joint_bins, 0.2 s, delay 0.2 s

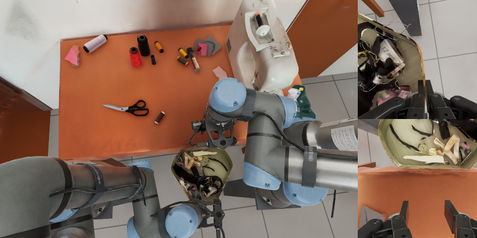R joints -15 -68 -139 -64 90 250, 203 -102 127, 0 0 -100, -7 100 0, 48. L joints -169 -104 -147 -3 90 13, -56 -61 -15, 6 -26 -96, -100 5 -7, 4. Camera 1 18 864, 32 -2 -95, -5 -100 0

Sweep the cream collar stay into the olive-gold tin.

120 150 138 96 128 120 140 130 155 137 92 127 130 0
